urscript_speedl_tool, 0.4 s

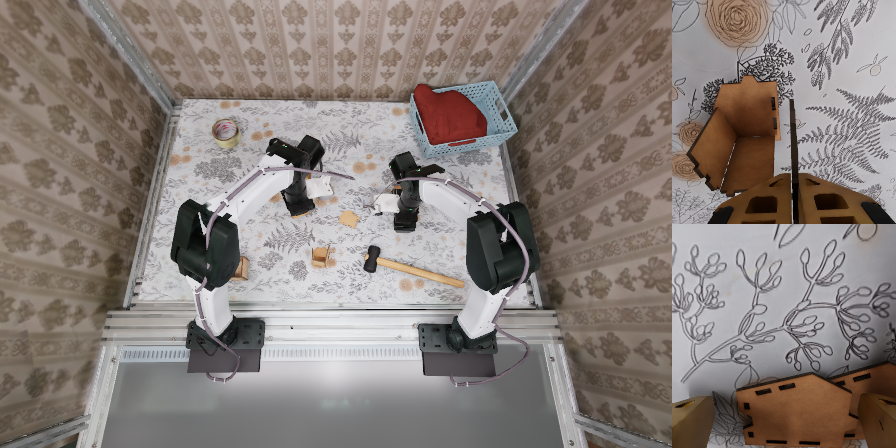R 204 834 322, 1 100 4, 3 -4 100, 71. L -99 770 317, -2 100 -3, 39 -2 -92, 2. Camera 850, 1 94 33, 100 -1 0

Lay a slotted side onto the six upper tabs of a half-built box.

speedl(in_tool([0.001, 0.001, 0.010, 0.00, 0.00, 0.00]), a=5) # right
rq_move(61) # right
speedl(in_tool([0.000, -0.008, 0.015, -0.01, 0.00, -0.02]), a=5) # left
rq_move(255) # left
